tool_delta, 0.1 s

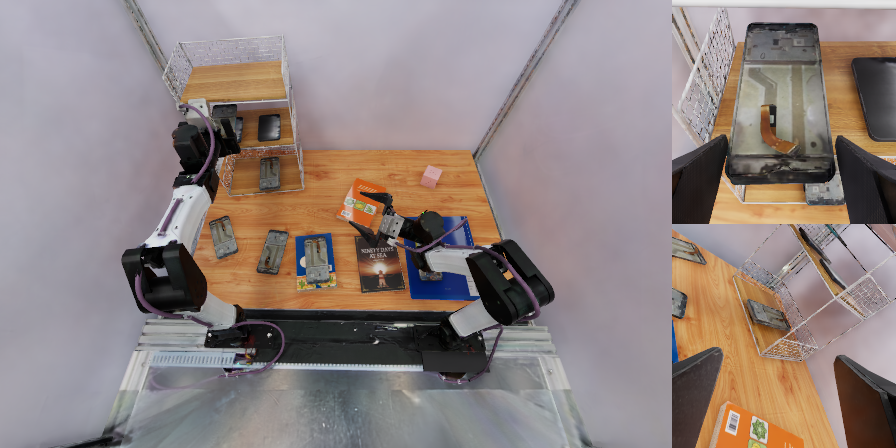R 58 632 423, -95 -16 28, 31 -68 67, 84. L -352 540 626, -10 11 99, 99 0 11, 76. Camera 864, -1 86 51, 100 1 0

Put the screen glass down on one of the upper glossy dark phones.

R500500500500500500501 L487501522498495500485
